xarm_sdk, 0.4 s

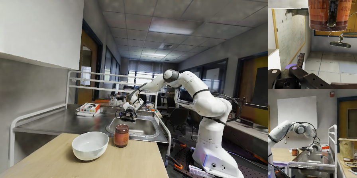R 504 154 130, -42 91 1, -91 -42 0, 88. Camera 90 731 383, 54 -84 -5, -83 -54 9
arm.set_servo_cartesian([504.2, 154.5, 130.3, 10.5, 89.4, 125.1])
arm.set_gripper_position(845)

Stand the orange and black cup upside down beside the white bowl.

finish()
